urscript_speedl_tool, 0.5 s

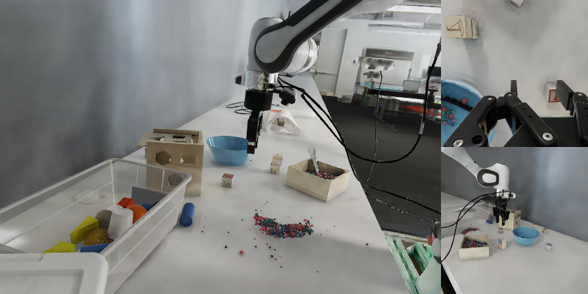R 114 257 836, -1 100 -1, -23 -1 -97, 56. Camera 363, 3 30 95, 100 -9 0

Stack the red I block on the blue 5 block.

speedl(in_tool([-0.049, 0.066, 0.019, 0.00, 0.00, 0.00]), a=5)
rq_move(81)
